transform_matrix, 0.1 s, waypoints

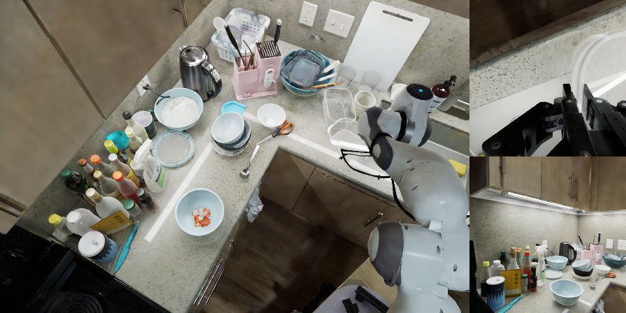R 396 -534 348, -3 -4 -100, 100 0 -3, 13. Camera 317 216 1331, 36 -30 -89, -64 -77 0
matrix: -0.003 0.999 -0.033 0.396 0.999 0.002 -0.038 -0.534 -0.038 -0.033 -0.999 0.348; gripper: 0.013

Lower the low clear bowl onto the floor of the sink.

matrix: 0.174 0.983 0.061 0.353 0.984 -0.171 -0.050 -0.619 -0.039 0.069 -0.997 0.330; gripper: 0.000
